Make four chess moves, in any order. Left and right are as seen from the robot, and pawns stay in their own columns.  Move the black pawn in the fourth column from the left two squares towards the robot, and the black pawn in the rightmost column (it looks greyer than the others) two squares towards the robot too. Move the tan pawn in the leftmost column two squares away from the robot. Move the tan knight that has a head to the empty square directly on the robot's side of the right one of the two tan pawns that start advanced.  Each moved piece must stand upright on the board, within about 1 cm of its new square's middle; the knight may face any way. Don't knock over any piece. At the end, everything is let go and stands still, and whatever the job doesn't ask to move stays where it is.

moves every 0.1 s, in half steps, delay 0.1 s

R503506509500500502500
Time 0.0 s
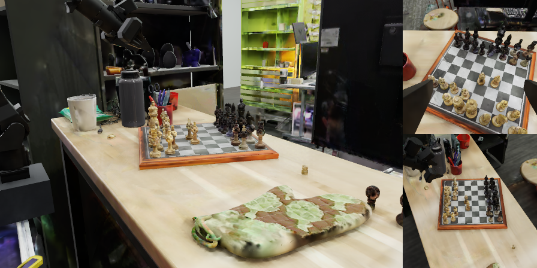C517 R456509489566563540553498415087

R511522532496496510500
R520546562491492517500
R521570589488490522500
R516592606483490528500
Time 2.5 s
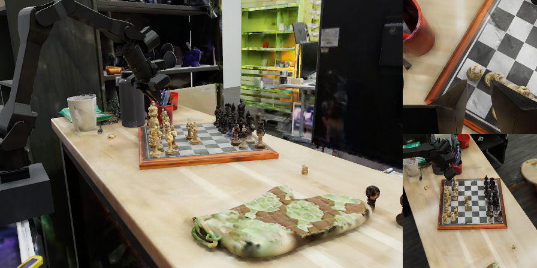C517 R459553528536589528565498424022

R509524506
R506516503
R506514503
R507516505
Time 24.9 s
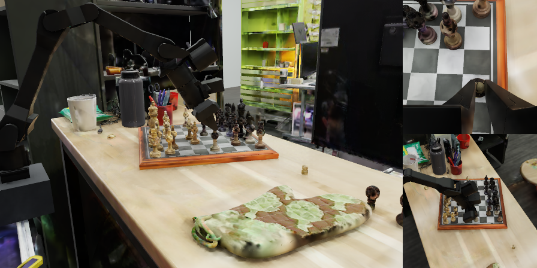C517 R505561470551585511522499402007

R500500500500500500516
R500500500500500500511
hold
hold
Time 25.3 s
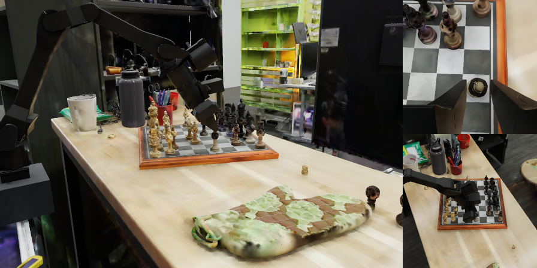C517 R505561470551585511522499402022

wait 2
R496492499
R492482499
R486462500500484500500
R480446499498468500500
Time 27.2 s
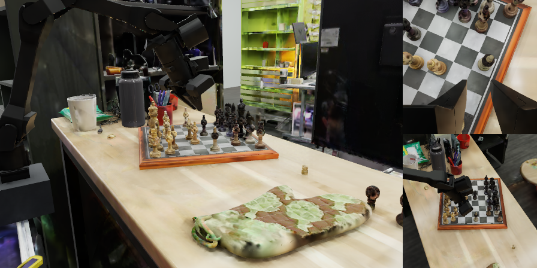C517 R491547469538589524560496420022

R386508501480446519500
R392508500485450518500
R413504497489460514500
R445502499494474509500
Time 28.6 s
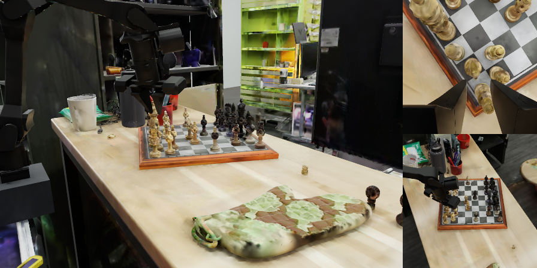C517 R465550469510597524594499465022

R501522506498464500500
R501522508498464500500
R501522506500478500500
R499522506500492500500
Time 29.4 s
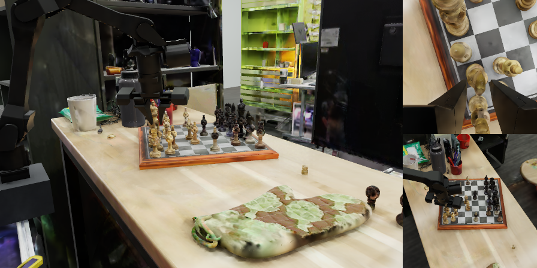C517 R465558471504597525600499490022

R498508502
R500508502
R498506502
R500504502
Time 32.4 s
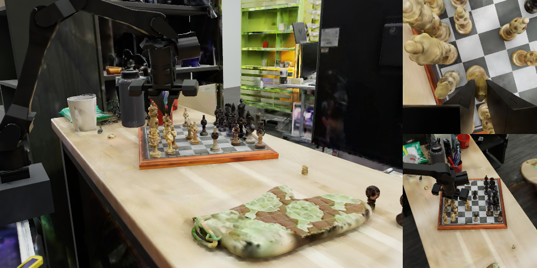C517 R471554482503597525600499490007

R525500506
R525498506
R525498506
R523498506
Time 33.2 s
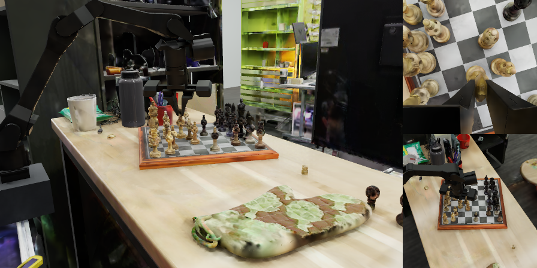C517 R481555485503597525599499489007

R502522500
R502520500
R500514500
R500508500
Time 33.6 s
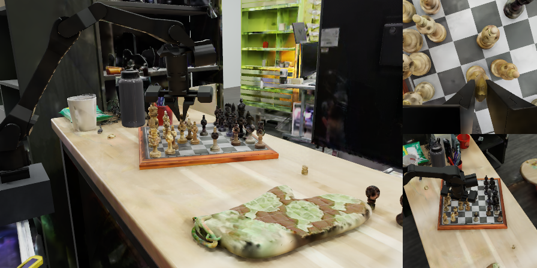C517 R481559485503597525599499489007

R500506500
hold
R500500500502500500515
R500500500502500500515
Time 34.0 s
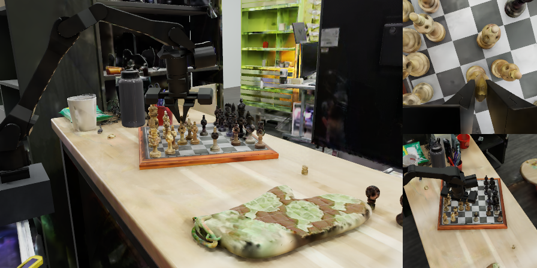C517 R481560485503597525599499489009

R500500500500500500511
hold
hold
hold
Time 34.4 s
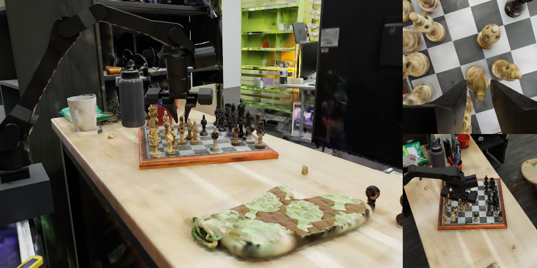C517 R481560485503597525599499489022

hold
R500490498
R499480496
R497460493500500500510
R498444489500500500510
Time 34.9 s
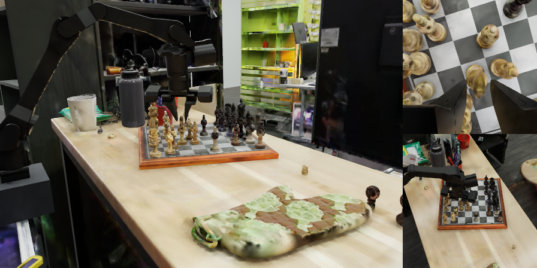C517 R481557484503597525599499489024

R498434487500500500523
R498430487500500500516
R497456493500500500509
R498488498
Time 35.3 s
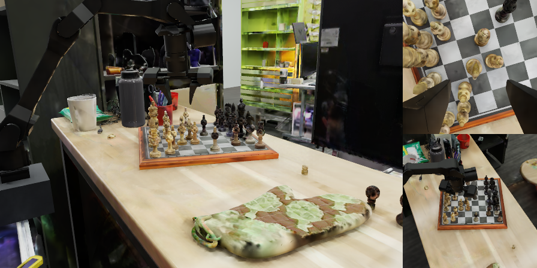C517 R481544482504597525599499489052

hold
hold
hold
hold
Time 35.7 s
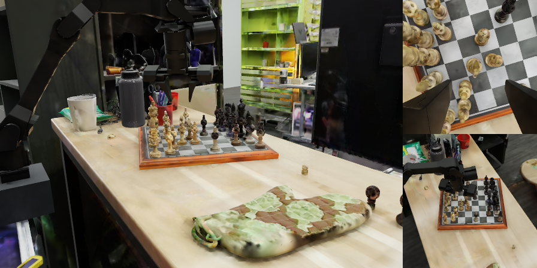C517 R481544482503597525599499489051

hold
hold
hold
hold
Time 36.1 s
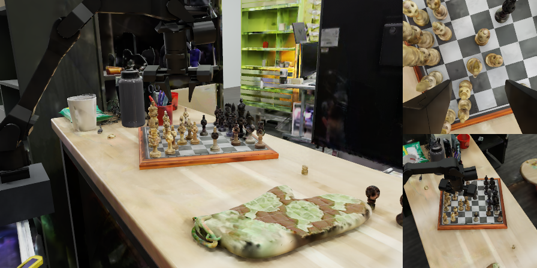C517 R481544482503597525599499489051

hold
hold
hold
hold
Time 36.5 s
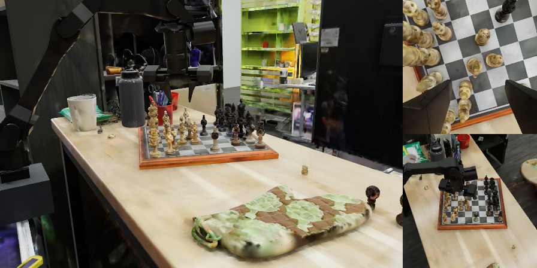C517 R481544482503597525599499489051

hold
hold
hold
hold
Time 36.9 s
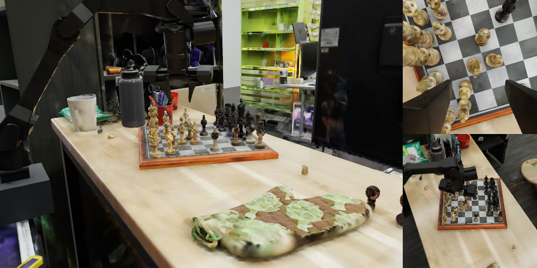C517 R481544482503597525599500489051

done
